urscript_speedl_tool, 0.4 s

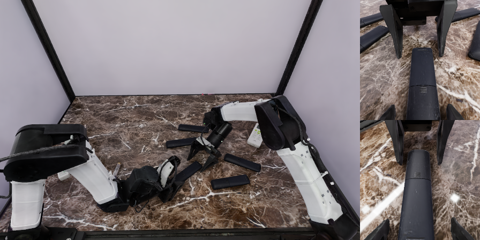R 59 648 454, -62 56 -55, -66 1 75, 67. L -16 644 388, 68 45 58, 65 1 -76, 57. Camera 663, 0 68 74, 100 1 0

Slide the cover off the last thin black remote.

speedl(in_tool([-0.001, -0.006, 0.001, -0.01, 0.00, 0.00]), a=5) # right
rq_move(181) # right
speedl(in_tool([0.000, 0.000, 0.000, 0.00, 0.00, 0.00]), a=5) # left
rq_move(208) # left
